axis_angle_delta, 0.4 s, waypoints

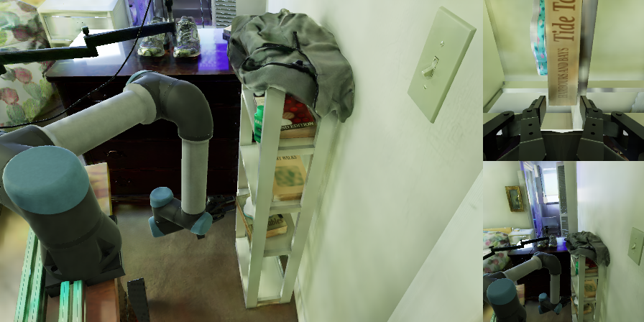R 425 338 -380, 100 6 -2, -3 2 -100, 42. Camera 162 -500 600, 26 71 -66, 94 -35 0

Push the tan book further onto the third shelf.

position: 0.2 0.0 0.8; rotation: 0.01 -0.01 -1.00 15.1; gripper: 0.9
